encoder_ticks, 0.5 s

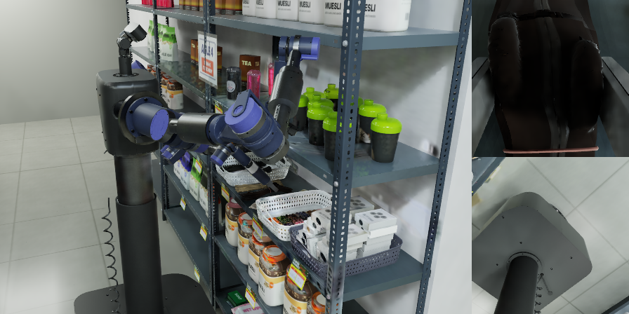R joints 65 9 -24 -110 119 122 97, 281 -543 427, -2 2 -100, -70 -72 -1, 90. L joints 49 94 -28 -76 8 85 -73, 566 37 41, 69 -4 -72, -6 -100 0, 42. Camera -294 -1656 876, 35 87 -34, 93 -37 0
2793,2149,1778,793,3406,3439,3154,90,2611,3121,1730,1179,2136,3017,1212,42

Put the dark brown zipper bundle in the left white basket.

2793,2149,1778,793,3406,3439,3154,90,2622,3094,1793,996,2308,3156,1183,0
